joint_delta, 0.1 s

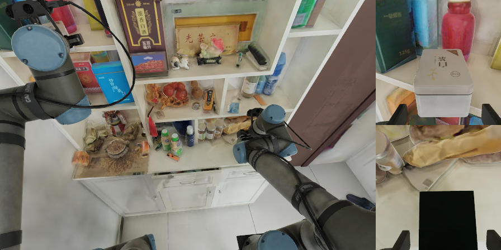R joints -79 -83 -127 -42 86 15, 491 -367 181, 34 -3 -94, -9 -100 0, 88. L joints -78 -75 -87 -40 104 -6, 544 344 706, 85 40 -35, 43 -90 0, 87. Camera -44 -18 972, 64 -4 -77, -8 -100 -2

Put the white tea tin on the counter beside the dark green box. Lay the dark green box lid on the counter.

R497486495519501497500 L506487498516495502501
